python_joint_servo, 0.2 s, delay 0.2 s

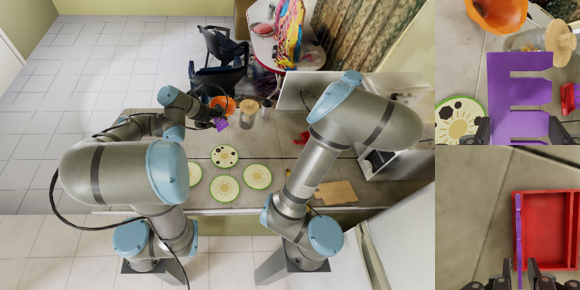R joints 58 -69 106 -130 -90 128, 559 -504 86, 2 -3 -100, -33 94 -3, 21. L joints -88 -92 -126 -36 52 -19, 492 20 194, 27 -62 -74, 15 -73 67, 62. Camera -191 47 997, 57 -2 -82, -1 -100 1
right.servo_j([1.004, -1.210, 1.843, -2.262, -1.579, 2.235])
right.gripper.move(0.021)
left.servo_j([-1.543, -1.609, -2.193, -0.623, 0.902, -0.325])
left.gripper.move(0.062)

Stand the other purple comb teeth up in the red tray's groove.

right.gripper.move(0.020)
left.servo_j([-1.644, -1.503, -2.276, -0.574, 0.729, -0.488])
left.gripper.move(0.022)
